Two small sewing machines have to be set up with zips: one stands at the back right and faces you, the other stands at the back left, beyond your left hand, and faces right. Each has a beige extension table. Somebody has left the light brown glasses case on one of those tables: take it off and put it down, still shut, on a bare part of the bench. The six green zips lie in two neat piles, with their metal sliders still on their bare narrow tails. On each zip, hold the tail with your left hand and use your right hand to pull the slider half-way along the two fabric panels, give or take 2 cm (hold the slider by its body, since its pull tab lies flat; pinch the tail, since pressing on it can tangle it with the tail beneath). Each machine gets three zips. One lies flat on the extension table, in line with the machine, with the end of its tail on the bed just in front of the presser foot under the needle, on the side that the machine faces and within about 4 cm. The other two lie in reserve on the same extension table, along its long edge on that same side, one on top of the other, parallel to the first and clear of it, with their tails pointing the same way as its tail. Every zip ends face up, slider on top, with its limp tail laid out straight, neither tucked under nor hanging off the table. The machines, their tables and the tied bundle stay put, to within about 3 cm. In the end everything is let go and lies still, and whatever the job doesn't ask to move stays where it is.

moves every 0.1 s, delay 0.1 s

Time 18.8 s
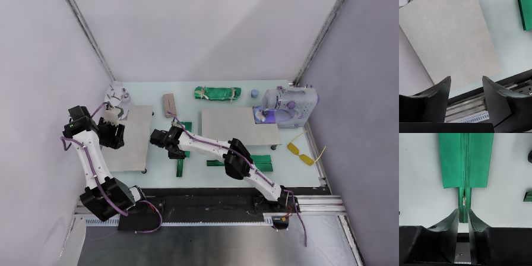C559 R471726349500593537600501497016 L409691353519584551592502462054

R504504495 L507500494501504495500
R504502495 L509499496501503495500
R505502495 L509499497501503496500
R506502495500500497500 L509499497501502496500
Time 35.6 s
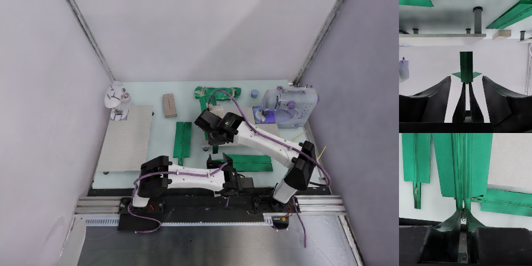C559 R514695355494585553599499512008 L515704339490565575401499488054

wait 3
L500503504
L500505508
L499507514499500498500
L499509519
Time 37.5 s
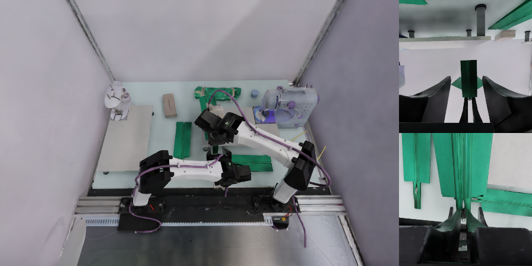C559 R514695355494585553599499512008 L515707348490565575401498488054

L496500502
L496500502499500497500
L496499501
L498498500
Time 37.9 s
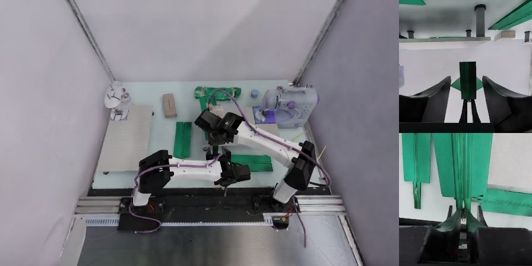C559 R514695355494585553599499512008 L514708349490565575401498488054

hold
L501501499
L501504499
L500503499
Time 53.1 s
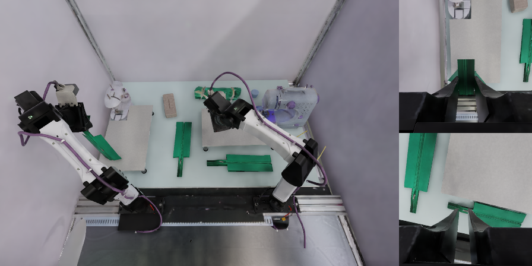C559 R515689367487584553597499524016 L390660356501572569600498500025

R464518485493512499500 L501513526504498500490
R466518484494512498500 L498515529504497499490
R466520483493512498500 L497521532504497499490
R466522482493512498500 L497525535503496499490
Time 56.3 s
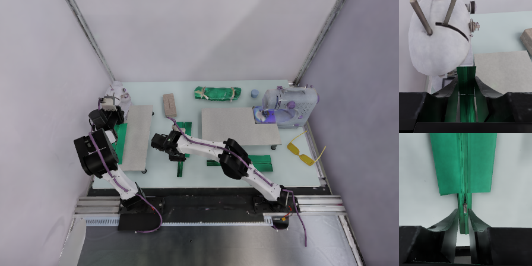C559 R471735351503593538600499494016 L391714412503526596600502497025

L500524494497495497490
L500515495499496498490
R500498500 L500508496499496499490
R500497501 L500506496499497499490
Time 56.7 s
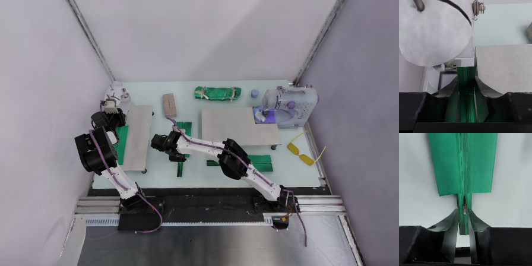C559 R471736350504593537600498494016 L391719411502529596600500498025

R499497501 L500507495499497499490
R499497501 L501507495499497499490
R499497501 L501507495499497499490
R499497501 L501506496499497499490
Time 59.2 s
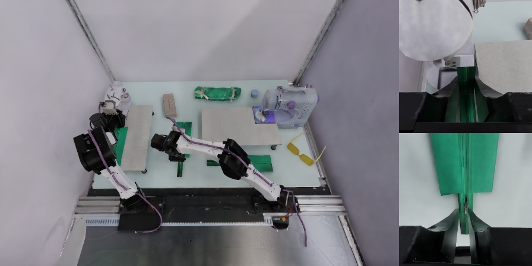C559 R471735350503593537600499494016 L391720410506529595600498494025

hold
hold
L499500500500499500515
L499500500500499500515
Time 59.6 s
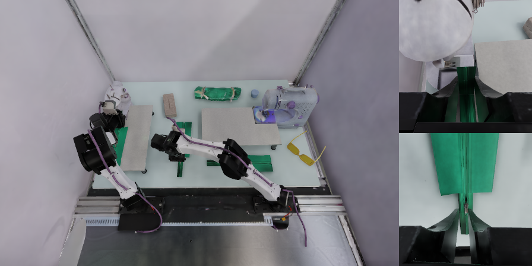C559 R471735350503593537600499494016 L391721410506530595600499494025

L499500500500499500514
L499498500
L499498501
L499498501
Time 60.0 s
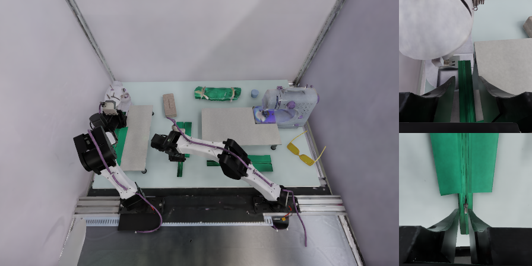C559 R471735350503593537600499494016 L391721410506530595600498494039

L499498501
L499498501
L499498500
L500490492500500501500
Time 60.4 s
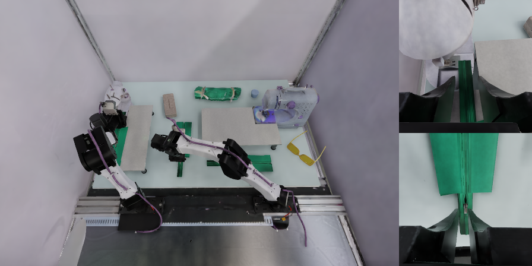C559 R471736350503593537600499494016 L391721410506531595600498494039

L502481484499500501500
L506469467493500501500
L511459452489501501500
L518460441483502501515
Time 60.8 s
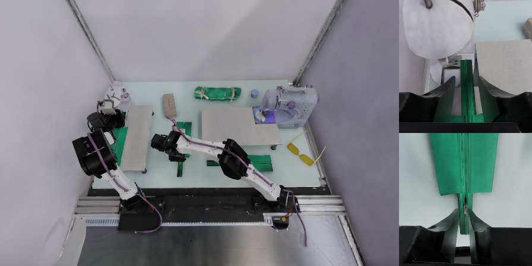C559 R471736350504593537600499494016 L390715407505531595600499495039

L523471435477503500515
L526485432470504498511
L526488431467504498500
L523492438470503498500
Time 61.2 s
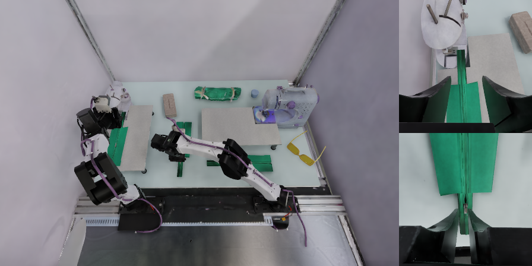C559 R471736350504593537600499494016 L395698392505543590600503494053

L521498445473502498500
L518505454477502497500
L516507463481502497500
L514503470486502498500
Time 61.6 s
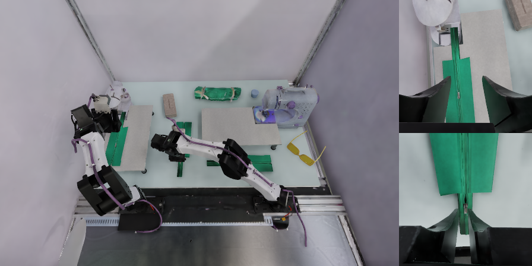C559 R471736350504593537600499494016 L398694379505561579600501493053

L512498476490502499500
L511494480493502500500
L510492484494502501500
L510492485495502501500
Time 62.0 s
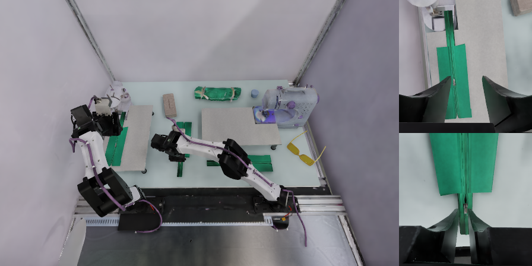C559 R471736350504593537600499494016 L400695374506568573600499493053

L510492487495503500500
L509493487495503500500
L509493490497503500500
L508496492498502500500
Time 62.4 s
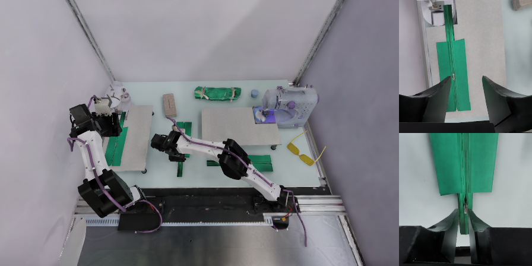C559 R471735350503593537600499494016 L400693371506571570600499493053

L508497493
L508497494
L508497494
L508497495
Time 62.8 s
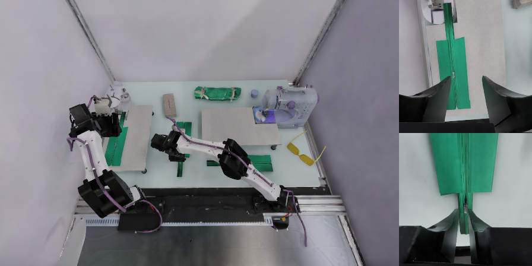C559 R471735350503593537600499494016 L401693370505571570600499493053

L506498496
L504499497
L502500499
hold
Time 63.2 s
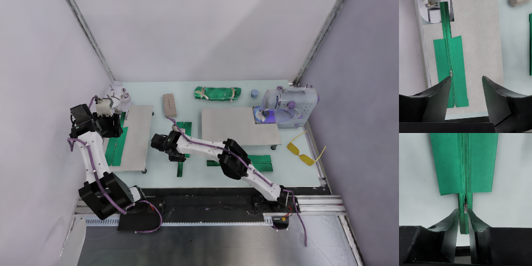C559 R471735350503593537600499494016 L402693369507572569600499492053

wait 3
R502501503500499500500
R504502505500498500500
R504502505
R500502505
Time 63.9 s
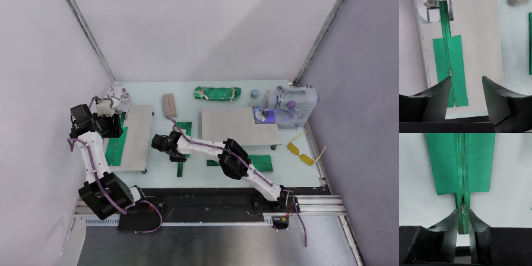C559 R472736350505593537600497495016 L402693369507572569600499491053

R497502505
R496503505
R496504504
R496504504
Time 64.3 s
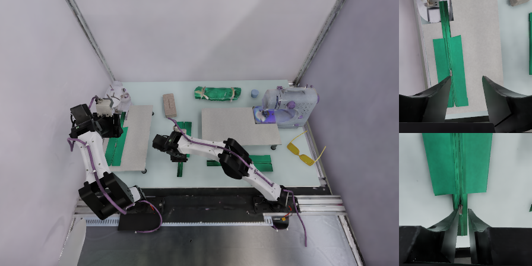C559 R473737350505593537600497495016 L402693369507572569600499491053

R496504504
R496505503
R496506503
R496506503
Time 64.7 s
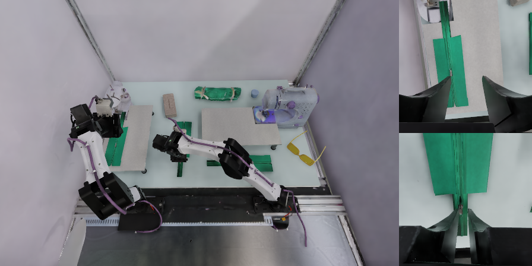C559 R473737350504593537600497496016 L402693369507572569600499491053

R497506503
R497506503
R497506503
R497506503
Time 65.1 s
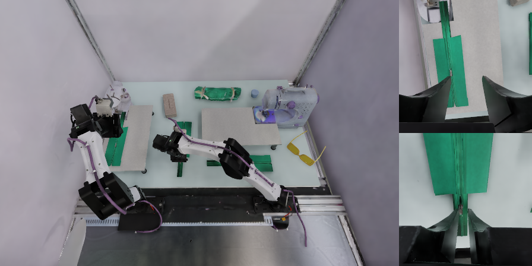C559 R473737350504593537600498496016 L402693369507572569600499491053

R496506503
R497506503
R497506503
R498506502
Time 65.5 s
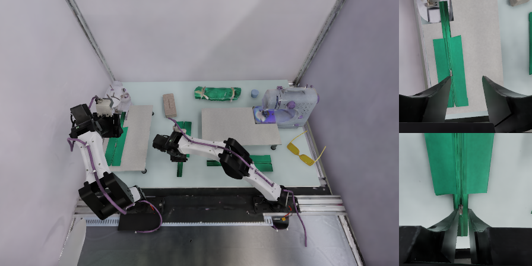C559 R472737351503593537600498496016 L402693369507572569600499491053

R500506501
R502506499
R502506498
R503505498
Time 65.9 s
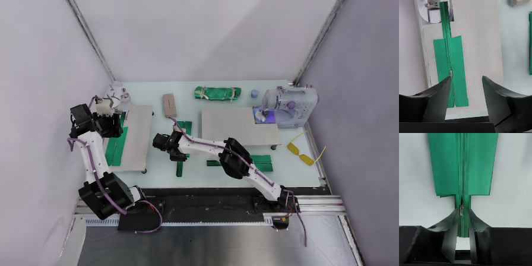C559 R471737352501593538600500496016 L402693369507572569600499491053

R503505498
R502505498
R503505498
R502505498
R502504498
R502501499
R501501499
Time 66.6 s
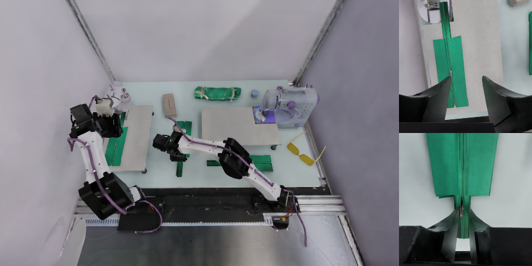C559 R472738351502593538600500496016 L402693369507572569600499491053

hold
R500496500
R500492500
R499491502
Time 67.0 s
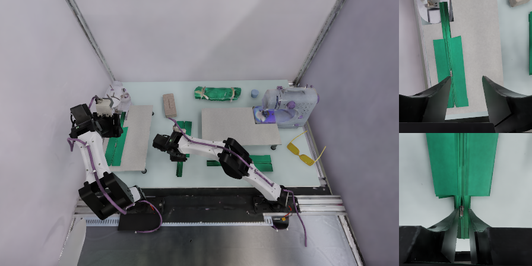C559 R472738351502593537600499496016 L402693369507572569600499491053

R498490505
R496490507
R496490507
R496490506
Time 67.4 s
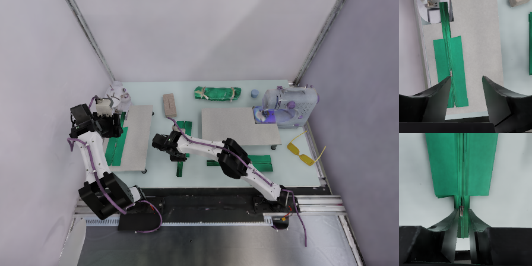C559 R472738351504593536600497497016 L402693369507572569600499491053

R497490505
R496490505501500503500
R496490505501500503500
R496490505501500503500
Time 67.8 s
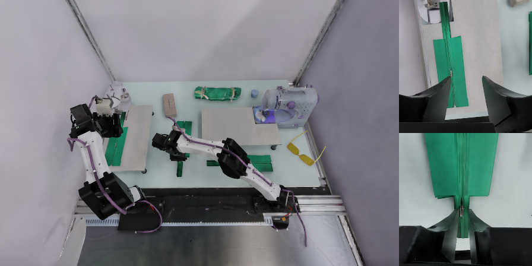C559 R472738352504593536600497497016 L402693369507572569600499491053

R496490505501500503500
R496492504501500503500
R496494502
R497495500
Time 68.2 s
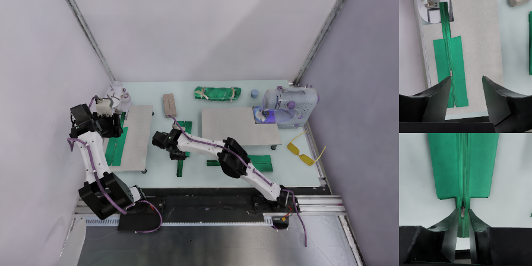C559 R472736353503593536600498497016 L402693369507572569600499491053

R498495500
R499496500
R499497500
R499497500
R499497500
R499497500
R499497500
R499497500
R499497500
R499497500
R499497500
R499497500
R500497500
R500498500
R500498500
R500501499500501500500
R500503499501503500500
R500504499
R501506500
R501506501
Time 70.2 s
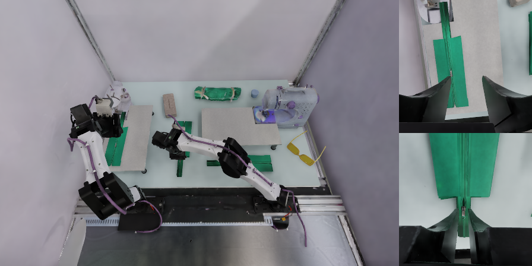C559 R471736353503593536600498496016 L402693369507572569600499491053

R502507502
R502509502
R502510502
R502510501
R503510500
R503509500
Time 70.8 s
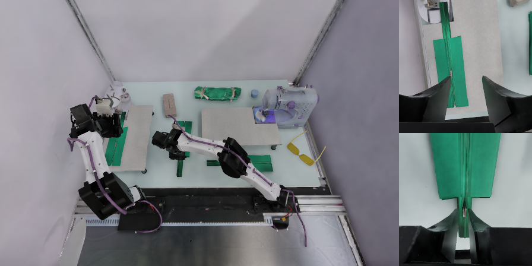C559 R471736353502593536600499496016 L402693369507572569600499491053

R503509501
R503507501
R501504502
R501503501
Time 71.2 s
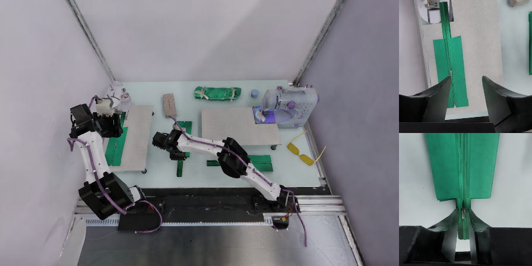C559 R471738353503593536600499495016 L402693369507572569600499491053

R501503502
R501502501
R501502501
R501502501
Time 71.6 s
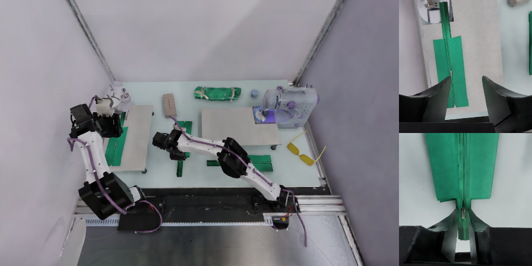C559 R471738353503593537600499494016 L402693369507572569600499491053

R501502501
R501502500
R501502500
R501502499
R501502500
R501502500
R501502500
R501502499
R501502499
R501502499
R501502500
R501502500
R501502500
R501502499
R500501499500500500489
R500499500500500500489
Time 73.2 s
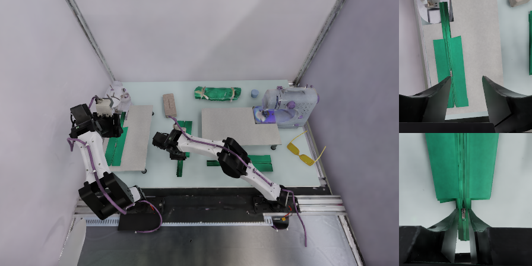C559 R471738354503593537600499493014 L402693369507572569600499491053

R500500500500500500493
hold
L505501492497504500500
L510501484495508501500
R500488500 L519503472491515502500
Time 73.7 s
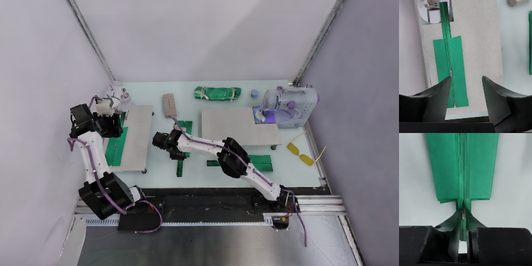C559 R471738354503593537600499493008 L403693369507572569600499490053

R500477500 L526504463488520502500
R500462500 L529504460487522503500
R498450500 L529503461487522503500
R499451499 L526504464488520503500
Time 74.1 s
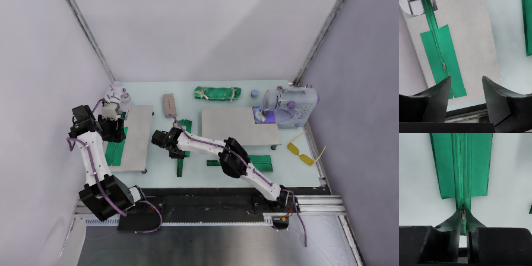C559 R471732354503593538600500493008 L408693362515578560597500475053

R509455498 L524505466488519503500
R518460496499499496500 L523506466488519503500
R523466495499498494500 L520504469489517504500
R530468495501496495500 L518504469489517505500
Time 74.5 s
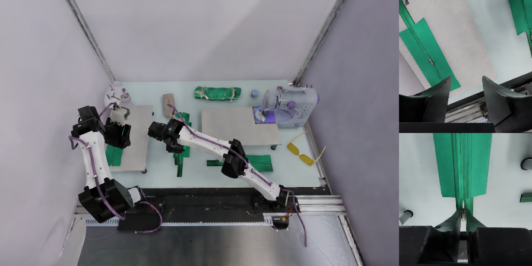C559 R470718354500592539600502494008 L415695355524584549590499457053

R536466498503495497500 L517504470490517506500
R541468500504495498500 L514504471490516507500
R536455506508495505500 L514505471489516508500
R532451511511494509500 L513505471489516509500
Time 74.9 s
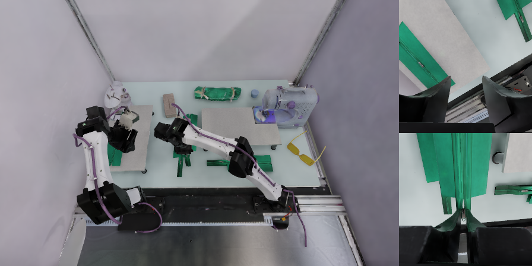C559 R483714351509593537600491497008 L421695350528588539582499442053

R531459509510493508500 L511506472489516509500
R532465509510493507500 L510505473489516509500
R532469509510493507500 L509505473490516510500
R532472508509493506500 L508506474490515510500
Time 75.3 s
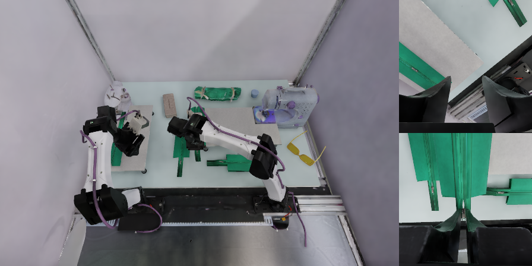C559 R496705352505590543600494501008 L427697346529592528571500429053

R533471508510493506500 L509506474490517511500
R533470509510492506500 L510507472489519513500
R529474508510493505500 L511509472488521514500
R524477508509493505500 L510510472488522516500
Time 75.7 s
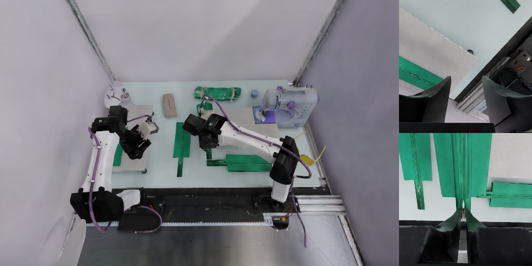C559 R508701352501588547600495506008 L432697342526595518556501417053

R513481508508495505500 L507511473489521517500
R507486507506495504500 L505512475489521518500
R501488506505497504500 L503514476490521519500
R498490505504498504500 L501515478490521519500
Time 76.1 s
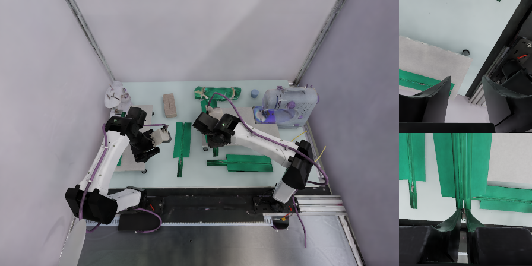C559 R514698353498586551599496510008 L439698338518598510533503406053

R497489504503498504500 L499515479491521520500
R497488504503499504500 L498514481492521521500
R497488504503499504500 L497514483493521522500
R497488504503499505500 L496513485495521522500
